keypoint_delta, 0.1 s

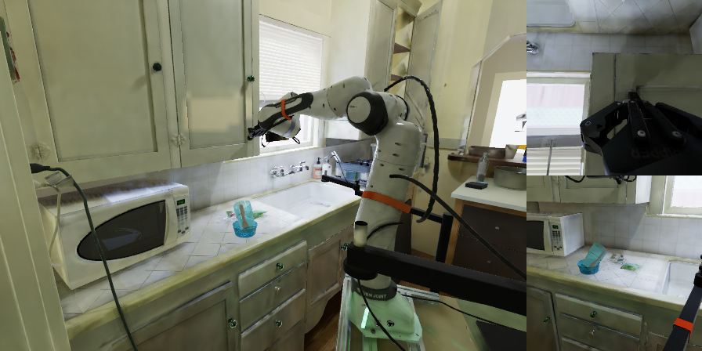R -64 136 1310, -58 53 61, -73 -2 -68, 0. Camera 581, 0 24 97, 100 0 0

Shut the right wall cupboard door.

R511507483531501527475502475
